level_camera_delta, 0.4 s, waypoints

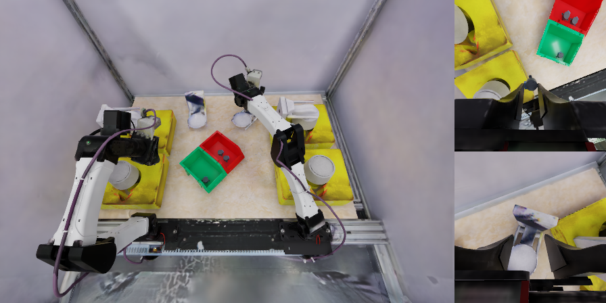R 97 720 694, 36 56 75, 91 -4 -40, 70. L -289 627 337, 24 84 48, 92 -3 -39, 29. Camera 857, -3 87 49, 100 3 0

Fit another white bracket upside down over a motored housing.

R509519503501506499499 L397484495501488497471
